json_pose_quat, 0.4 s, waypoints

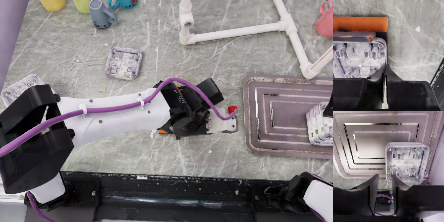R 208 -393 132, 37 -2 -93, -4 -100 1, 30. L 181 -34 35, 4 -34 -94, -100 -5 -3, 2. Camera -2 7 706, 34 3 -94, 3 -100 -2
{"right": {"position": [0.208, -0.393, 0.132], "rotation": [0.007, 0.982, -0.021, 0.189], "gripper": 0.030}, "left": {"position": [0.181, -0.034, 0.035], "rotation": [0.111, 0.711, -0.681, 0.137], "gripper": 0.002}}

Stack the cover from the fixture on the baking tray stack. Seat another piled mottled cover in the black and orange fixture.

{"right": {"position": [0.209, -0.393, 0.133], "rotation": [0.008, 0.982, -0.020, 0.188]}, "left": {"position": [0.174, -0.039, 0.035], "rotation": [0.117, 0.710, -0.682, 0.135], "gripper": 0.030}}
